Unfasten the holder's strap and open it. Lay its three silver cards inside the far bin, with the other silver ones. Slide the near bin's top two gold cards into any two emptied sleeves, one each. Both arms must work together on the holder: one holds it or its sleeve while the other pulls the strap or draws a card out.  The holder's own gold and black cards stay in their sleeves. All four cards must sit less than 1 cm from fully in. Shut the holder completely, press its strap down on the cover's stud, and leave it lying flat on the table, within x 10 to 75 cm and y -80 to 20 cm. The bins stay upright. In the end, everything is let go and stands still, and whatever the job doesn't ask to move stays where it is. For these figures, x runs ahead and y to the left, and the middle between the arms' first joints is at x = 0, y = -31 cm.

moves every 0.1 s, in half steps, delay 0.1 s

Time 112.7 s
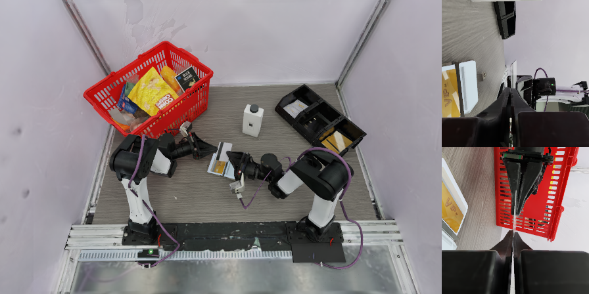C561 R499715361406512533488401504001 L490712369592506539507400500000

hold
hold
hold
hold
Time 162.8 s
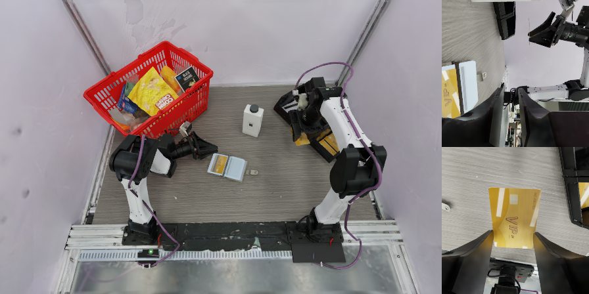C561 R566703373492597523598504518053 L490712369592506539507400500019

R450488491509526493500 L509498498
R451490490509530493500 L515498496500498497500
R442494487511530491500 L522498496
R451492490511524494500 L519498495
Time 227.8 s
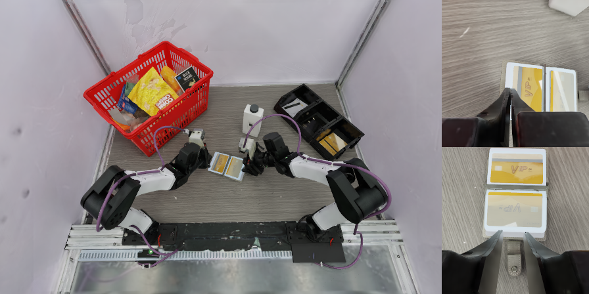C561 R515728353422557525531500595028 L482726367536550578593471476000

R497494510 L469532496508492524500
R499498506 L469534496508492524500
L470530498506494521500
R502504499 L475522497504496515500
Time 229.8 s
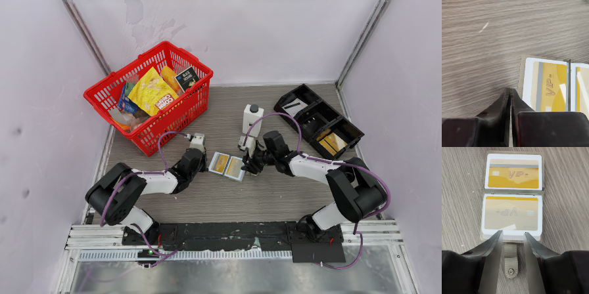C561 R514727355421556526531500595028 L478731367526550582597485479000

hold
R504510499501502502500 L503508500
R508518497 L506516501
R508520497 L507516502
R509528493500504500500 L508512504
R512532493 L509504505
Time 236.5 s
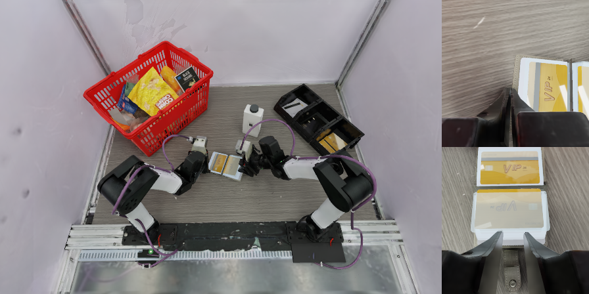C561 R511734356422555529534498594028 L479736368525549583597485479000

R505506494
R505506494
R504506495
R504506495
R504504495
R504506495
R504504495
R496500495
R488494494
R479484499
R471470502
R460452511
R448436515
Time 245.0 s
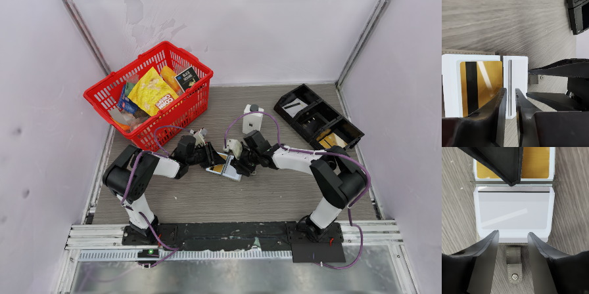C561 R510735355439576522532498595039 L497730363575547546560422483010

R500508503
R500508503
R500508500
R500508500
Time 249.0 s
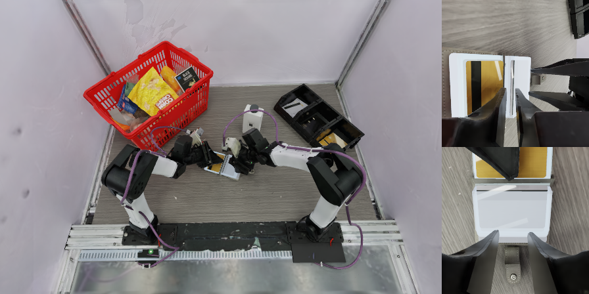C561 R509735356438576520531499595039 L494731364574548547560421485010

R478462504 L503488500
R474464505 L503488500
R474470502 L503488500
R476478501 L503488500
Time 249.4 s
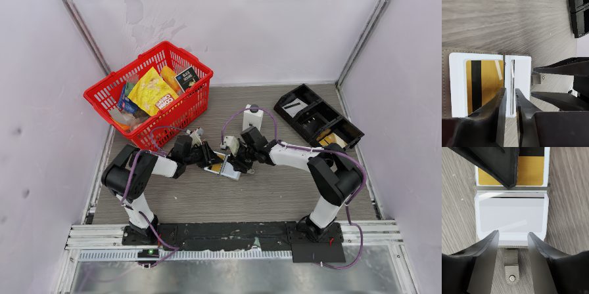C561 R506732357437575521529498596039 L494731364574548547560422485010

R480482500 L501488502
R486482501 L501490502
R491482502 L501496502
R493480501
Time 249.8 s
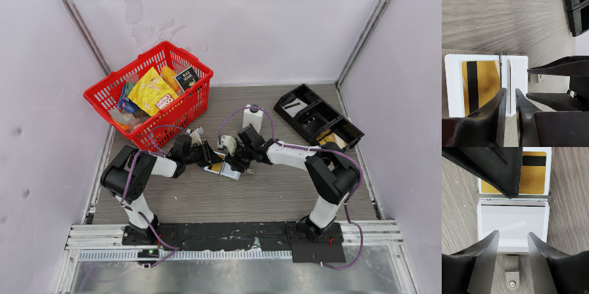C561 R505732358437575520529498596039 L494730364575546547559421482010

R494482499
R494482499
R494482499
R494482499
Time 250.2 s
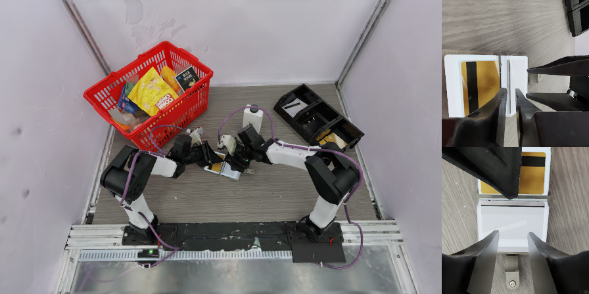C561 R504732358437575520529499596039 L494729364575546547559421482010

R499488498
R502492499
R502494499
R500492500
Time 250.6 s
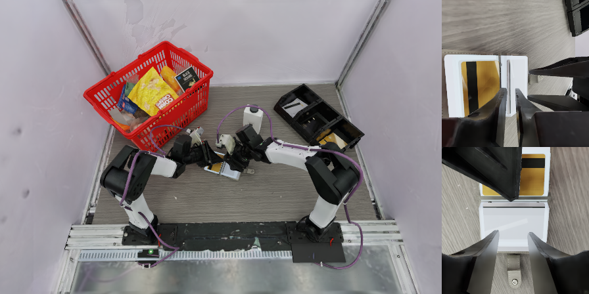C561 R504731357439576520531499595039 L494729364575546547559421482010

R497490502
R497490502
R497490502
R497492502
R497494502
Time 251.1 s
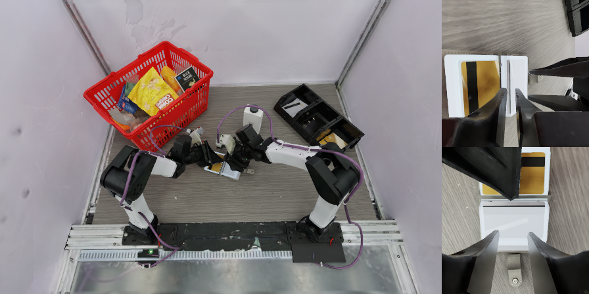C561 R504731357439576521531499595039 L494729364575546547559421482010

R498496501
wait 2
R500510500
R500518500
R501522502
R504528499
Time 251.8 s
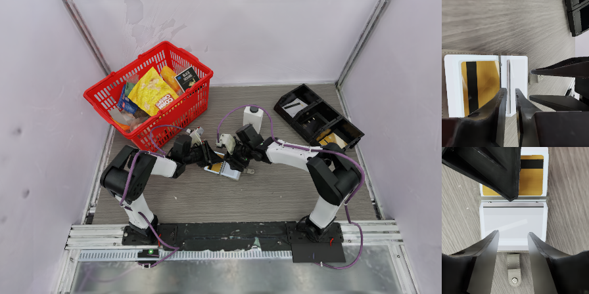C561 R504730358438575522531498595039 L494730364575546547559421482010

R509534495
R512542493
R517546489
R518546491
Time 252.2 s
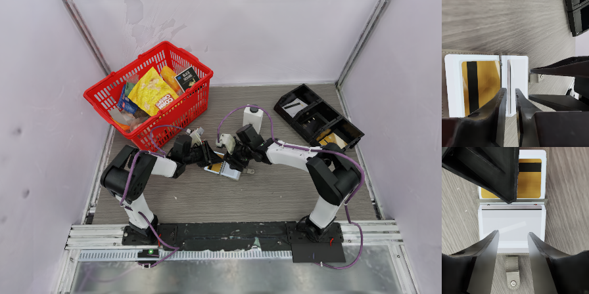C561 R503731358437574522531498595039 L494730364575546547559421482010

R518544491
R515540491
R514536492
R512534493495498496500
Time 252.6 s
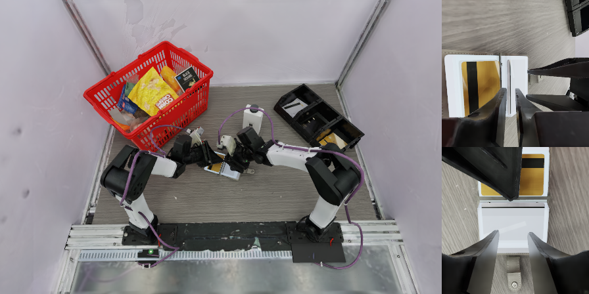C561 R504732358437574523531498595039 L494730364575546547559421482010

R512534493495498496500
R512532493495498496500
R509524495
R508518494
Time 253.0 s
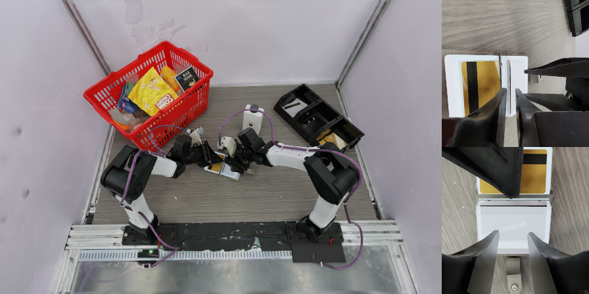C561 R504734357436574522530498595039 L494730364575546547559421482010

R508518494
R509518493498500494500
R509518493497500492500
R511518494497502492500
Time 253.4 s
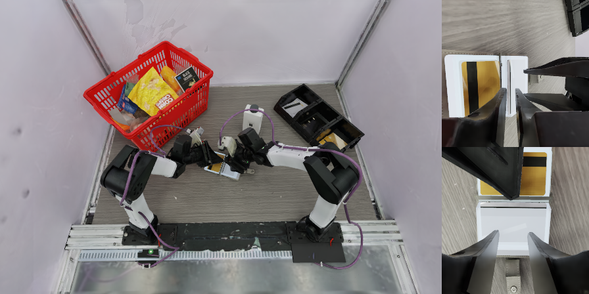C561 R504734357435573522530498595039 L494730364575546547559421482010

R512518493497502492500 L504504502
R512518493497502492500 L508508501
R512518493497502492500 L513510500
R512518493497502492500 L514510499
R512518493497502492500 L517506499
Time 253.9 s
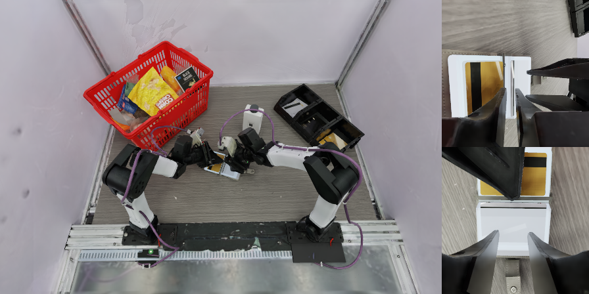C561 R504734358435573522530498596039 L494732364575547547560422483010

R512518493497502492500 L517504499
R512518493497502492500 L511502501
R512518493495502491500 L508498501
R512518493495502491500 L504498502497498490500
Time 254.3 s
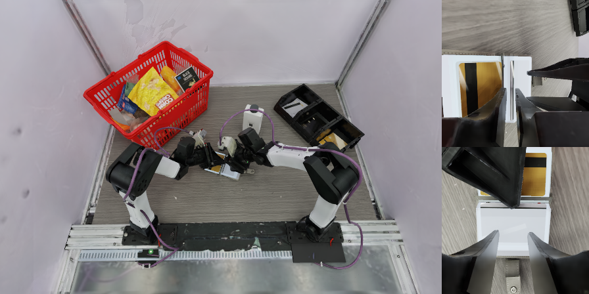C561 R504734358435573522530498596039 L496733364575547547560422483010

R512518493495502491500 L502498503495498481500
R512518493497502492500 L503500500492500473500
R512518493495502491500 L502500493488502469500
R512518493495502491500 L498494494490502465500
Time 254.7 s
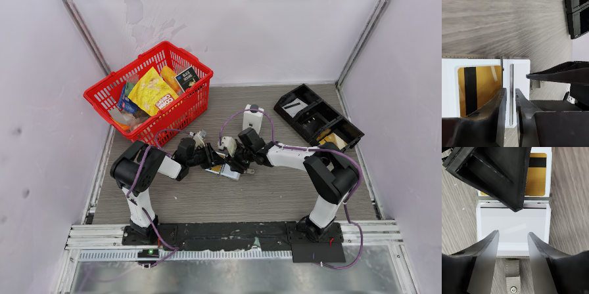C561 R504734358435573522530498596039 L498734365578542547553416486010

R512518493495502491500 L498490494490502465500
R512518493495502491500 L498490494495502474489
R512518493495502491500 L499492493495504484489
R512518493495502491500 L498490491498504491495
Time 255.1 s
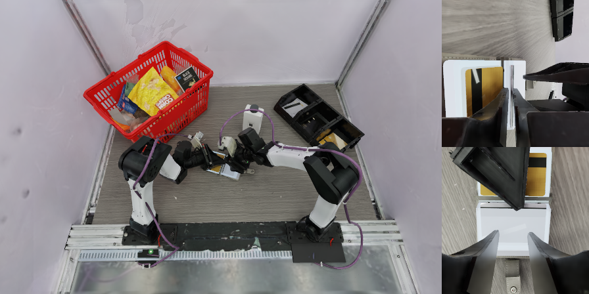C561 R504734358435573522530498596039 L498734365582533546542410489002

R512518493495502491500 L498492491498504494500
R512518493495502491500 L498492491498504494500
R512518493495502491500 L498492491498504494500
R512518493495502491500 L498492491499504496499
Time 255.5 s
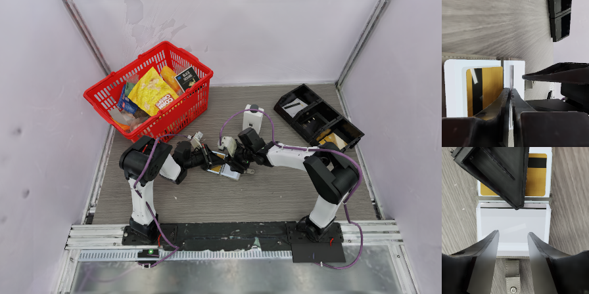C561 R504734358435573522529498596039 L497734365582533546542410490002

R512518493495502491500 L499492493499504496499
R514518492495502491500 L501492494
R514518492495502491500 L504492495
R514518492495502491500 L504492495
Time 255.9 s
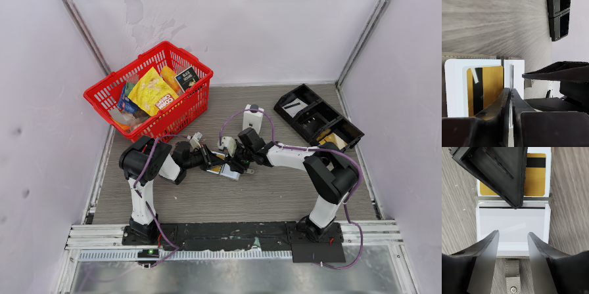C561 R504734357434572521529498596039 L497734365583532546541409490002

R515518493495502491500 L505494496
R515518493495502491500 L503494498
R515518493495502491500 L503494498
R515518493495502491500 L503494498
R515518493495502491500 L503494498
R515518493495504491500 L503494498
R515518493495504491500 L503494498
R515518493495504491500 L504494499
R515518493495504491500 L503494498
R515518493495504491500 L504494499
R515518493495504491500 L503494500
R515518493495504491500 L503494500
R517518492495504491500 L496494501
R519518493495504491500 L490494503
R521518491495504491500 L482492506
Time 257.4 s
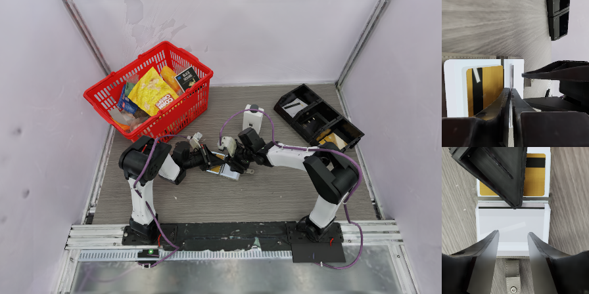C561 R503734357434572521529498596039 L497734364583532545540409491001

R523520490495504491500 L476492508
R525520490496504488500 L467492513
R527522489495504486500 L459492519
R530524490493506485500 L452494522504494505500
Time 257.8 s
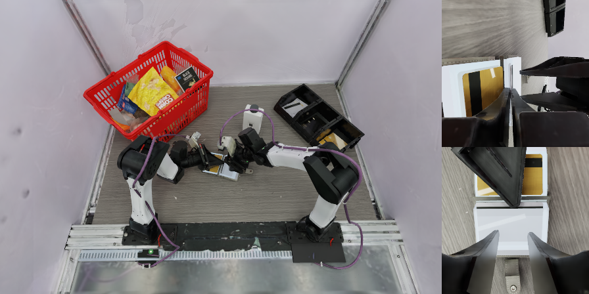C561 R502733357432570521528498596039 L495732364586530542537408490001

R531524488493506485500 L448496528505492506500
R533526487492506483500 L449500529506492508500
R533526487492506483500 L454504528505490509500
R533526487492506483500 L458506527506490511500
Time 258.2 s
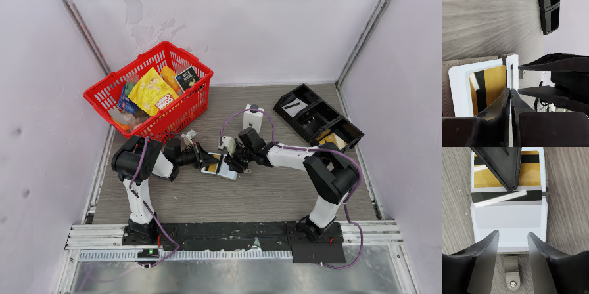C561 R502733358432570521527498596039 L490730364587528540534407490000

R530524487492506486500 L467508526506490511500
R523520487493504488500 L470510526504490512500
R520518487493502491500 L473510524503490510500
R517516487493502491500 L473510524503490510500
